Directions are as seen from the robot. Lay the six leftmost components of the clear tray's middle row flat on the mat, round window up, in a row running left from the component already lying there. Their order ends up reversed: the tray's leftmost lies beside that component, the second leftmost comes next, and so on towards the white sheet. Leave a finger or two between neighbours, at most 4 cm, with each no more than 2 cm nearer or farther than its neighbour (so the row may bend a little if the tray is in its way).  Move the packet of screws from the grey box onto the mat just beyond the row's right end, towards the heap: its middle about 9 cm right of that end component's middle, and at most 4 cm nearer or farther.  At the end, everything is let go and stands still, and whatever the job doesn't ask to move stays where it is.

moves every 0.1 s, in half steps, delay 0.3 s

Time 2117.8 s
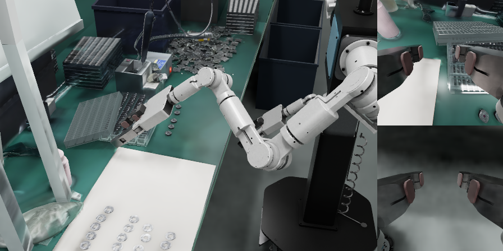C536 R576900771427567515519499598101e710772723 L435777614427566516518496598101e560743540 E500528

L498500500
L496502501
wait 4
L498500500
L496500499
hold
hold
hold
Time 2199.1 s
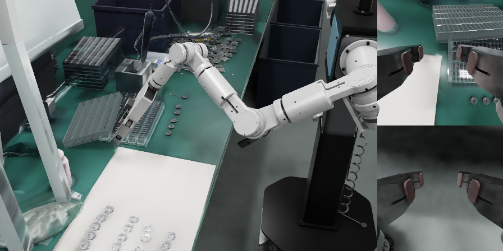C536 R576900771427567515519499598101e710772723 L434775614447584514520497598101e549720551 E500528

L502500498
L504498497
L504498497
L503500495
L505500495
hold
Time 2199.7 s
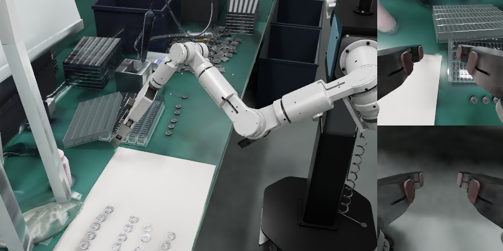C536 R576900771427567515519499598101e710772723 L434775613447584514520497598101e549720551 E500528

L502500500
L504502499
L504504499
L504504499e504508509
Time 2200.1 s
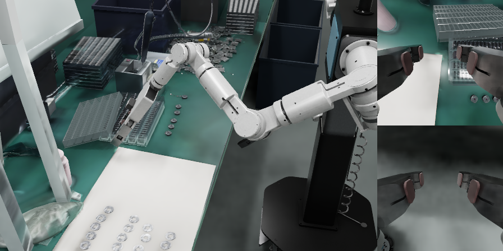C536 R576900771427567515519499598101e710772723 L435775613447584514520497598101e549721550 E500528

L502502500e504506509
L502504500
L502504500
L500504500
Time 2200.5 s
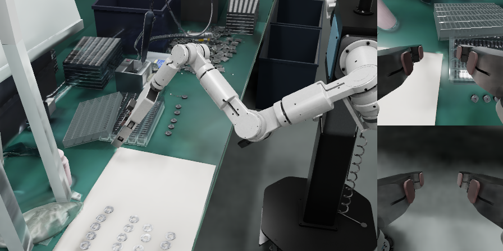C536 R576900771427567515519499598101e710772723 L436776612447584513519497598101e549722551 E500528

hold
hold
hold
hold
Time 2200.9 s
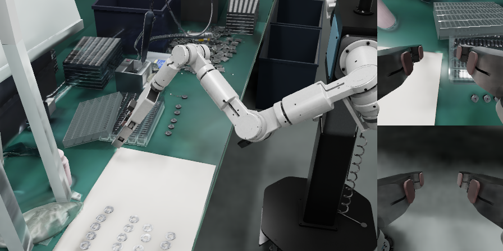C536 R576900771427567515519499598101e710772723 L436777612447584513519497598101e550723551 E500528

L500502500
L498504498
L498504498
L498504500
L498504500
L498502500
L498504500
L498504500
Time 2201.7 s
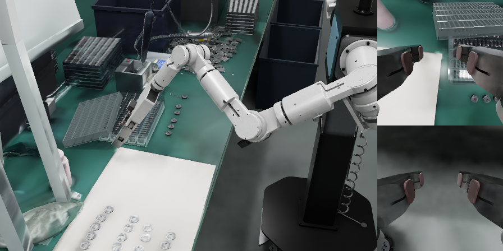C536 R576900771427567515519499598101e710772724 L436777613447584514520496598101e550723551 E500528

hold
hold
hold
hold
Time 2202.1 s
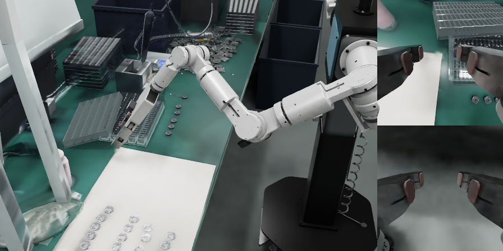C536 R576900771427567515519499598101e710772724 L436777613447584514520496598101e550723551 E500528

L500502500
L498504502
L498504502
L498504500
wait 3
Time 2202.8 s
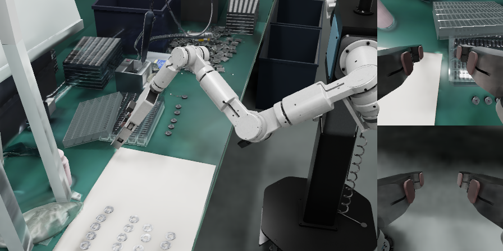C536 R576900770427567515519499598101e710772724 L435778613447584514520496598101e550723551 E500528

hold
L502500498
L501498496
L499498494
L499498496
hold
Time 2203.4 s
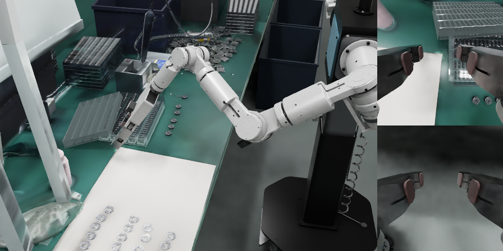C536 R575900770427567515519499598101e710772724 L435778613447584514520496598101e550723551 E500528

hold
L500500498
L498502500
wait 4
L500502498
hold
L498500498
hold
L498500500
L496500501
hold
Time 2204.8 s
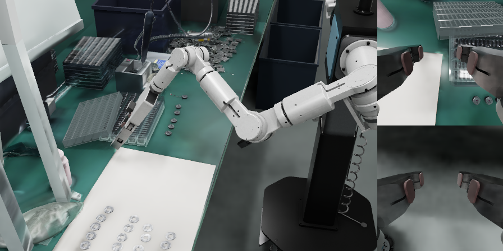C536 R575900770427567515519499598101e710772724 L435778612447584514520496598101e550723551 E500528

hold
hold
hold
L498498500500498498500
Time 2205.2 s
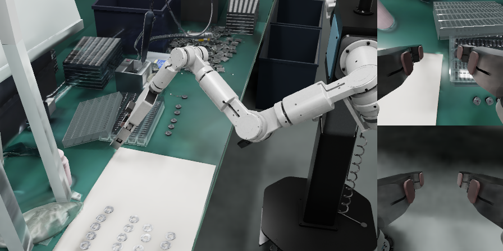C536 R575900770427567515519499598101e710772724 L435778612447584514520496598101e550722551 E500528

hold
L496498501500500498500
L496498501
L498496500
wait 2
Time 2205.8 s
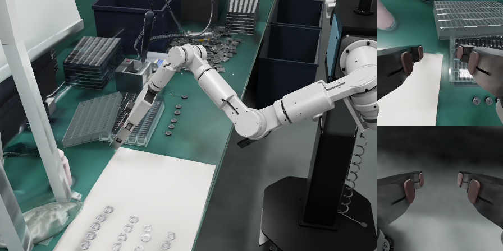C536 R575900770427567515519499598101e710772724 L434778612448585514520496598101e549720552 E500528

hold
L496500501499500496500
L494500501
L496496501
L498498500499500496500
L496498501
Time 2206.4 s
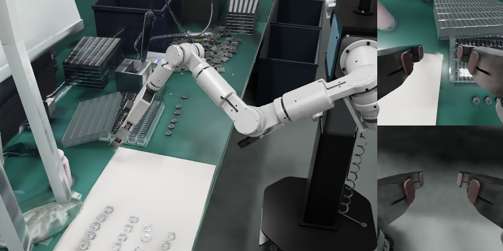C536 R575900770427567515519499598101e710772724 L433778612450585513520496598101e549718553 E500528

L498496500
hold
Le500494510
Le500494510
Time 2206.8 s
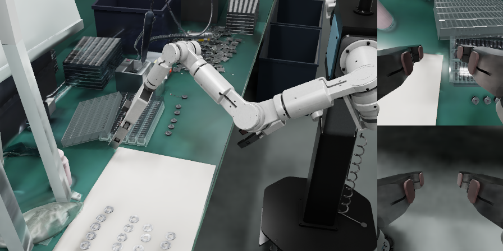C536 R575900770427567515519499598101e710772724 L433778612451586513520496598101e548715554 E500528

hold
hold
hold
L498500500499500496500
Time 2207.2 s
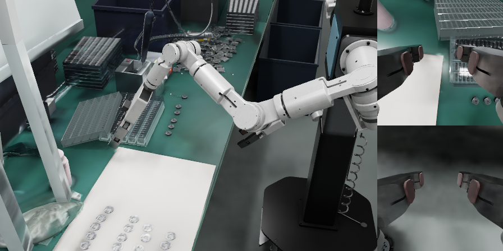C536 R575900770427567515519499598101e710772724 L433777612451586513520496598101e548715555 E500528

L496500501
L496496501499500496500
L498500500499500494500
hold
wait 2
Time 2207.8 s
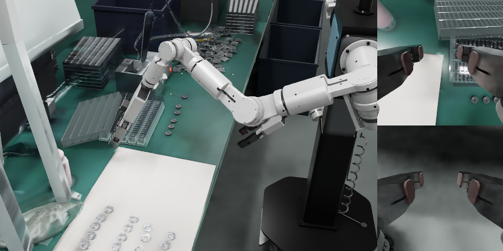C536 R575900770427567515519499598101e710772724 L432777612455588512520496598101e547711557 E500528

hold
L498500500
L496500501499500496500
Le497468517
L496494503500500498500
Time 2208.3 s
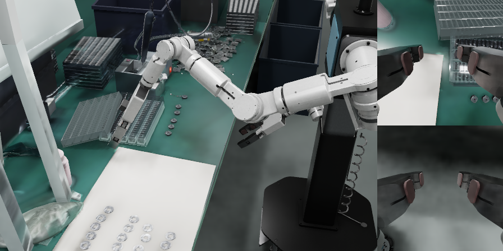C536 R575900770427567515519499598101e710772724 L432777612455588512520497598101e547708558 E500528

hold
hold
hold
hold
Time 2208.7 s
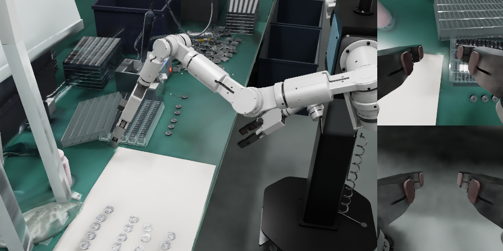C536 R575900770427567515519499598101e710772724 L432777612457590512520496598101e547704560 E500528

hold
L500500498500500498500
L498498498
L496496501
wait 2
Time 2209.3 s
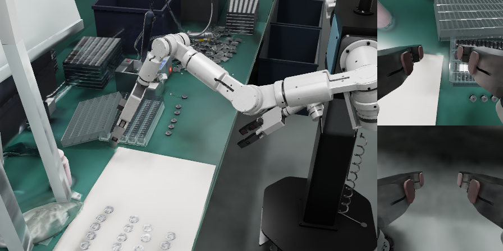C536 R575900770427567515519499598101e710772724 L431777612458590512520496598101e547703561 E500528

hold
hold
L500496500
L500494500
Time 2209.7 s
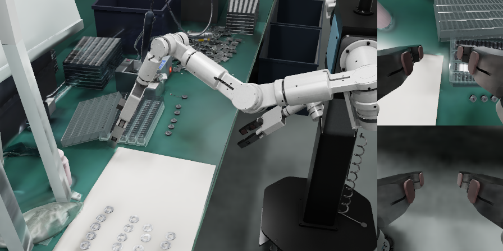C536 R575900770427567515519499598101e710772724 L431777612458590512520496598101e546702561 E500528

L500492500
L500490502501500504500
L500492500
hold
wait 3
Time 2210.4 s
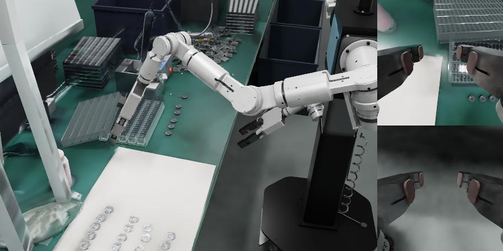C536 R575900770427567515519499598101e710772724 L431775613456589512520496598101e547705560 E500528

L502494510502500512500
L506488519504498524500
L512498510505498527500
L515506501505500527500
L511508496505500527500
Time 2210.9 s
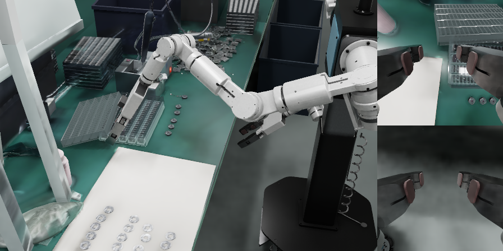C536 R576900770427567515519499598101e710772724 L431773615448585513519496598101e549714556 E500528

L509512496505500526500
L510512498504500522500
L508512498500500510500
L506508499
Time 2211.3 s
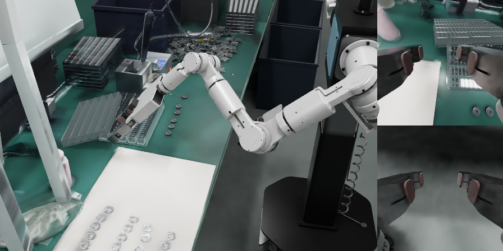C536 R576900771427567515519499598101e710772724 L432773615430569516519497598101e556736546 E500528

hold
hold
hold
L499500496499500494500
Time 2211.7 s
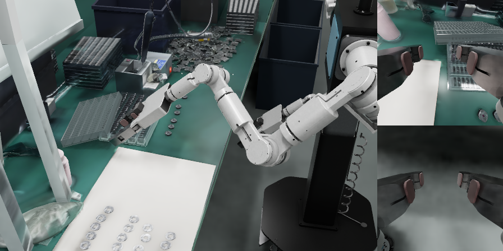C536 R576900770427567515519499598101e710772724 L433775614428568516519497598101e559741543 E500528

L498500492498500488500
L495494493500500488500
L497496493500500490500
L497496494498500490500
L497496496498500492500
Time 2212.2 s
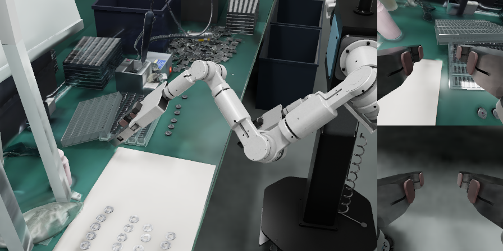C536 R575900770427567515519499598101e710772724 L433774613432572515519497598101e557737544 E500528

L498498498497500486500
L498502500495502476500
L496494501497502482500
L496492501498500488500
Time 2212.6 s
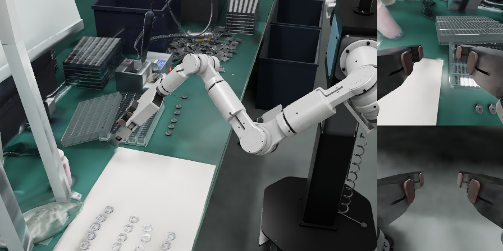C536 R575900770427567515519499598101e710772724 L433775611439578514519497598101e553729548 E500528

L498500498497500486500
L496500501497500486500
L496498503498500488500
L498498498498500490500
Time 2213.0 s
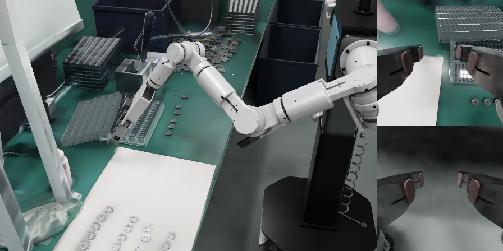C536 R576900770427567515519499598101e710772724 L433776612451586513519497598101e548716554 E500528

L498500498
L498502500500500498500
L500504500499500496500
L500504500
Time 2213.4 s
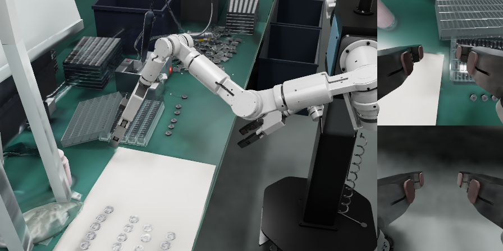C536 R576900770427567515519499598101e710772724 L432776612456589512519497598101e546706559 E500528

hold
hold
hold
hold
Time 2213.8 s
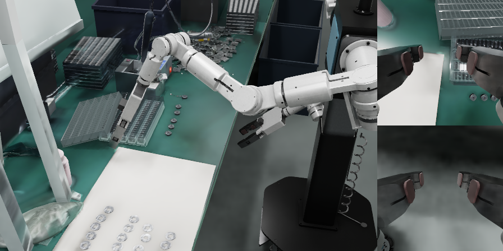C536 R576900770427567515519499598101e710772724 L432777612458590511519497598101e546703560 E500528

L500502502
L500504502
L500504500
L498504500
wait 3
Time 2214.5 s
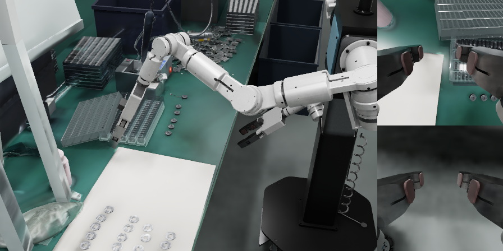C536 R576900770427567515519499598101e710772724 L432777612458590511519496598101e546703560 E500528

hold
L502504500
L502504500
L500506500
L498504500
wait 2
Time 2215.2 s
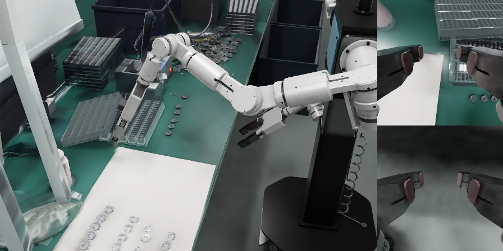C536 R576900770427567515519499598101e710772724 L432777612458590512519496598101e546703561 E500528

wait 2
L500502498
L498502498
hold
L498500498
hold
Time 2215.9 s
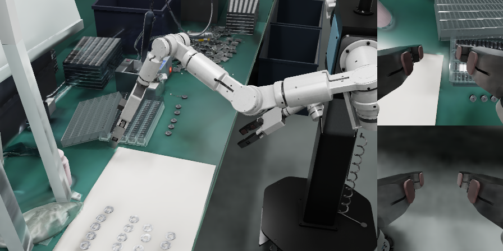C536 R575900770427567515519499598101e710772724 L432777612458590512519496598101e546703561 E500528

hold
hold
hold
L498502502
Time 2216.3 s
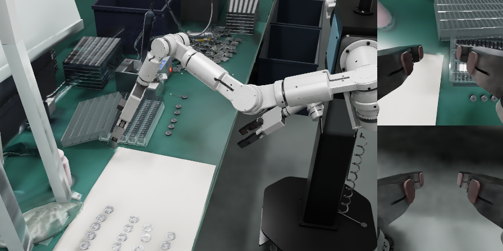C536 R575900770427567515519499598101e710772724 L432777612458590512520496598101e546702561 E500528

L496502503
hold
L498500500
hold
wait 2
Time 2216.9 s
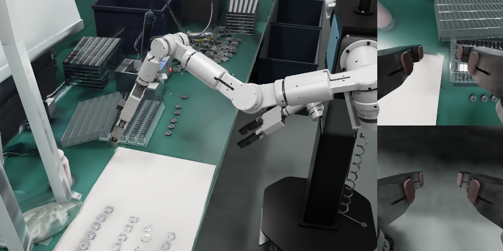C536 R575900770427567515519499598101e709772724 L431777612458590512520496598101e547702561 E500528

hold
hold
L498500500
L496498501
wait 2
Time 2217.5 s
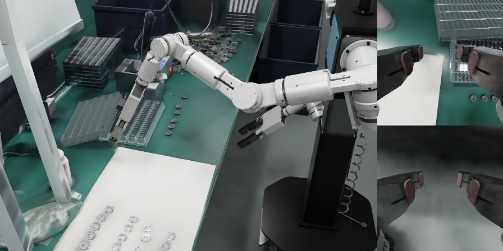C536 R575900770427567515519499598101e709772724 L431777612458590512520496598101e547701561 E500528

hold
hold
hold
L496498501
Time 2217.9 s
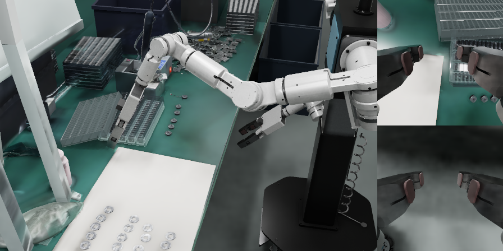C536 R575900770427567515519499598101e709772724 L431777612458590512520496598101e547700562 E500528

L496496501
L496496501
L498498500
hold
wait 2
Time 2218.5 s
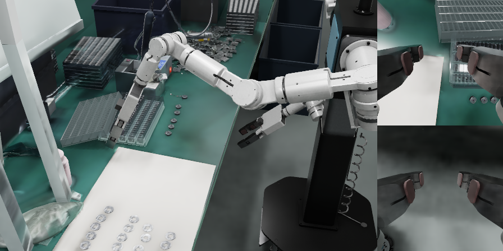C536 R575900770427567515519499598101e710772724 L430777612458590512519496598101e546700562 E500528

hold
L500498500
L500494498
L500490500500500502500
L500490500501500504500
L498494500
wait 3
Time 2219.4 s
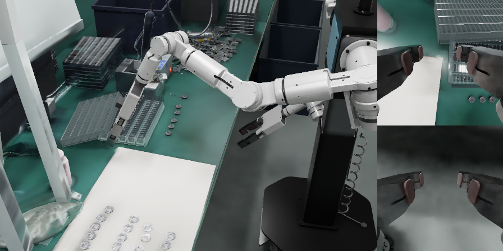C536 R575900770427567515519499598101e710772724 L430775613457589512519496598101e546702561 E500528

L508492509502500512500
L513484516504498524500
L512500510503500514500
L510506500503500516500
L508496498505498527500
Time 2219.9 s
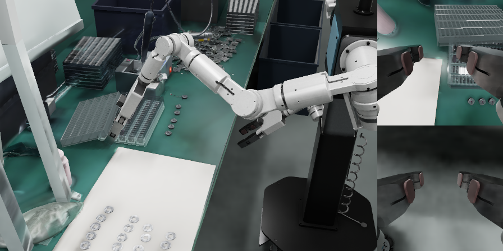C536 R576900771427567515519499598101e710772724 L430773615449585513519496598101e548711557 E500528

L513510495505500524500
L514516497503500518500
L508510498501500516500
L508514498501500516500
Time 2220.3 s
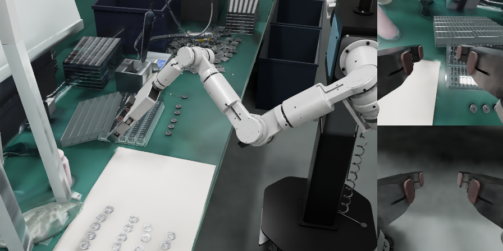C536 R576900771427567515519499598101e710772723 L432774615436576515519497598101e553730549 E500528

L506508499502500510500
L506510497
hold
hold
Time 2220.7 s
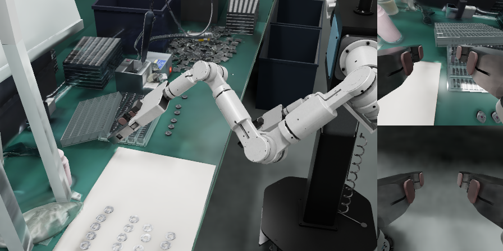C536 R576900771427567515519499598101e710772723 L433775614428568515519498598101e558740544 E500528

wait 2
L498492509501496514489
L498482519501494526489
L505498515501498514500
L507504513501498514488
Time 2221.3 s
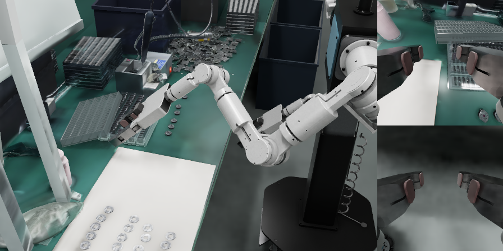C536 R576900771427567515519499598101e710772724 L431771613423563514517498599090e561743543 E500528

L503492516501496524490
L509504515499498516500
L509508515499500518488
L507502515501502526487
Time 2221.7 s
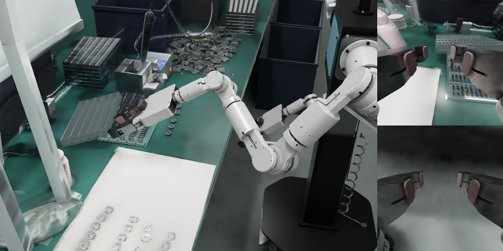C536 R576900771427567515519499598101e710772724 L432770618414550513515500599077e568753542 E500528

L510508508499502516500
L509514506496500513488
L508506511499500516490
L510508510499502515500
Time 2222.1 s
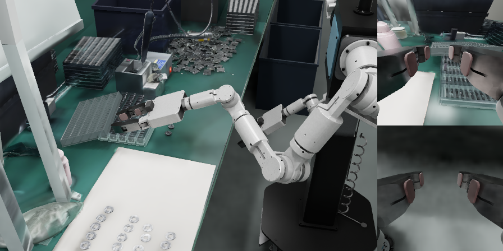C536 R576900771427567515519499598101e710772723 L434769621407535514515502599052e575760540 E500528

L508512509498502513505
L505508505499500515490e536526505
L507508505498500513487e536526507
L507510505500500510500
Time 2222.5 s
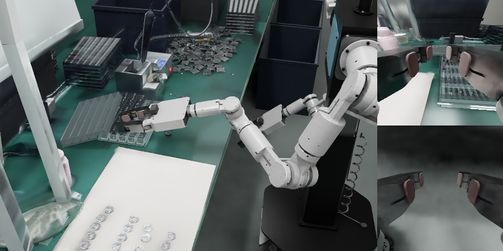C536 R576900771427567515519499598101e710772724 L434769623404524514516505599045e581765539 E500528

L505508505500500510500
L505506505498500511500
L503504504500500508500
L500506500500500502494
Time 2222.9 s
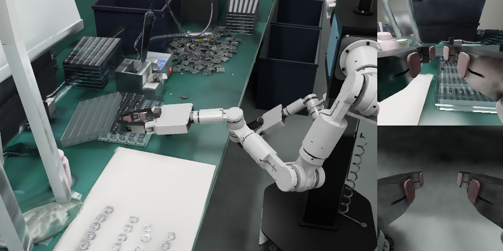C536 R576900771427567515519499598101e710772724 L435770624402516514515507599037e585767540 E500528

L500506500500500500495
L500504502
L500506500
L500506502
